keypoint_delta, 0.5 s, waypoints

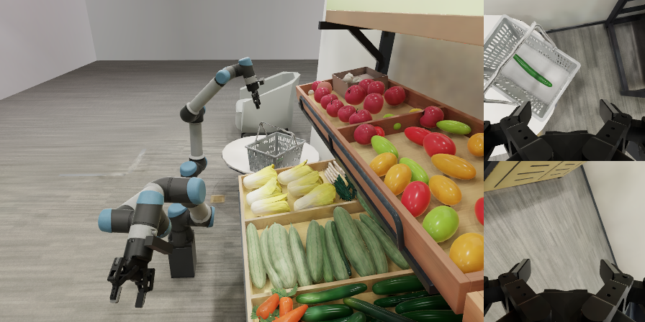R -290 676 559, -6 55 -83, -40 -78 -48, 85. L 107 571 1960, 31 95 -3, -12 0 -99, 85. Camera 1091, 0 44 90, 100 0 0

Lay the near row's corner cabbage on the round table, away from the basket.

R499502499501501500501501499 L543548335501509514485496524
